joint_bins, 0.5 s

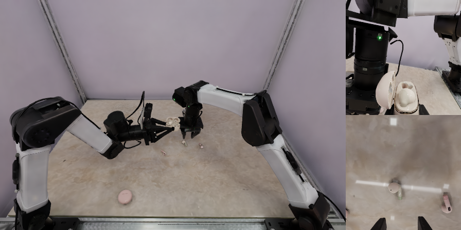R joints 41 141 129 -74 -3 36, 367 -73 64, 0 8 -100, 9 -99 -8, 33. L joints -39 116 46 78 46 -16, 291 14 189, 10 -99 10, -98 -8 19, 23. Camera -179 -11 642, 77 1 -64, 1 -100 -1

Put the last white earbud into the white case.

128 141 143 126 125 143 95 128 128 128 128 128 128 47
